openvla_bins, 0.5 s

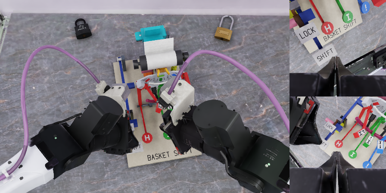R 42 66 643, -65 -27 71, 67 -65 36, 0. L -27 113 721, 51 -5 86, 86 0 -51, 0. Camera 868, -1 -42 -91

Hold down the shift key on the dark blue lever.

122 148 143 170 136 70 0 128 129 128 128 128 128 0
